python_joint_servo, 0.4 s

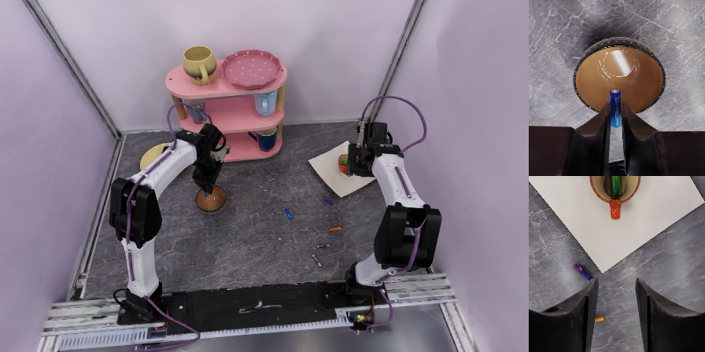R joints -11 87 71 -41 1 0, 357 -367 149, 55 -9 -83, -17 -99 0, 39. L joints -26 116 102 -66 -1 0, 355 137 108, 15 -6 -99, -43 -90 -1, 9. Camera -176 -25 925, 57 -3 -82, -7 -100 -1
right.servo_j([-0.185, 1.511, 1.236, -0.707, 0.012, 0.000])
right.gripper.move(0.039)
left.servo_j([-0.452, 2.018, 1.777, -1.160, -0.015, -0.003])
left.gripper.move(0.009)

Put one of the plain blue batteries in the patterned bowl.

right.servo_j([-0.185, 1.511, 1.237, -0.707, 0.012, 0.000])
right.gripper.move(0.040)
left.servo_j([-0.457, 2.032, 1.637, -1.012, -0.012, -0.002])
left.gripper.move(0.000)
